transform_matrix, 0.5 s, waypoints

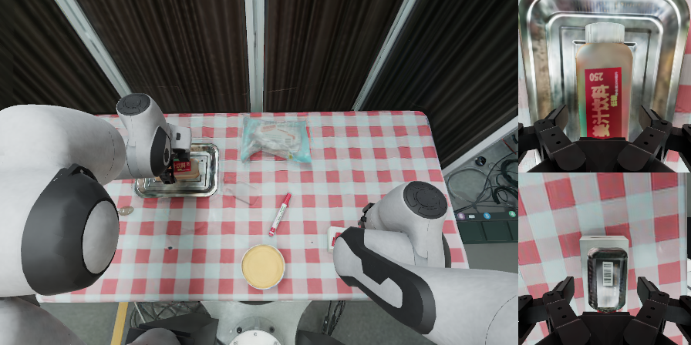R 363 -228 91, -1 0 -100, -100 2 1, 72. L 509 333 34, -1 1 -100, -98 -19 1, 82. Camera 182 8 884, 38 7 -92, 15 -99 -1
right matrix: -0.016 -1.000 -0.012 0.363 -1.000 0.016 0.004 -0.228 -0.004 0.012 -1.000 0.091; gripper: 0.072
left matrix: 0.186 -0.983 -0.010 0.509 -0.983 -0.186 0.010 0.333 -0.012 0.008 -1.000 0.034; gripper: 0.082

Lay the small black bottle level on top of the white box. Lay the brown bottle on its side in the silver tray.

right matrix: -0.018 -1.000 -0.006 0.363 -1.000 0.018 0.003 -0.228 -0.002 0.006 -1.000 0.158
left matrix: 0.192 -0.981 -0.007 0.508 -0.981 -0.192 0.003 0.328 -0.005 0.007 -1.000 0.114
